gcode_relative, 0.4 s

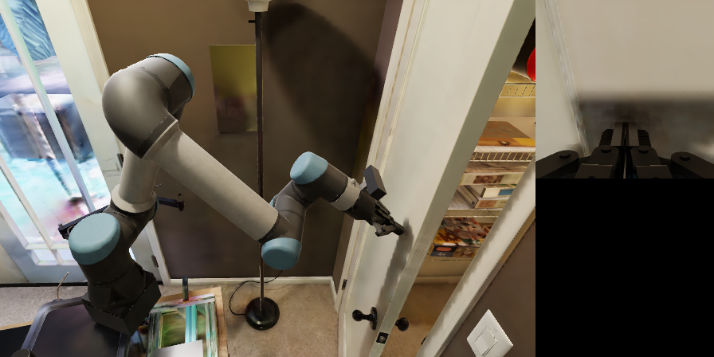R 257 -701 1274, 20 -80 -57, -97 -24 0, 1. Camera -351 -582 1799, 77 28 -58, 34 -94 0

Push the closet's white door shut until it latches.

G91 G1 X3.9 Y-21.6 Z0.1 A0.2 B-0.1 C1.5 S0.0
